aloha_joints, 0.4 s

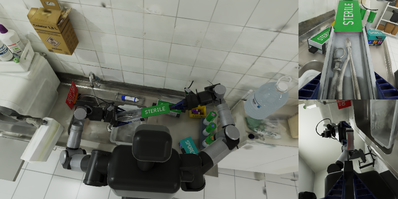R joints -63 -66 43 -62 -158 97 -78, 368 -150 247, -20 96 -20, -17 -24 -96, 16. L joints -14 47 15 -111 116 85 136, 315 137 174, 8 -95 -29, -96 -15 22, 80. Camera -109 -14 1239, 47 1 -88, 5 -100 1
[-0.238, 0.812, 0.259, -1.933, 2.026, 1.489, 2.369, 0.78, -1.099, -1.145, 0.756, -1.081, -2.755, 1.697, -1.360, 0.15]

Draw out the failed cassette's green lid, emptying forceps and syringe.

[-0.157, 0.800, 0.324, -1.924, 2.038, 1.500, 2.405, 0.58, -1.113, -1.141, 0.765, -1.025, -2.759, 1.733, -1.322, 0.00]
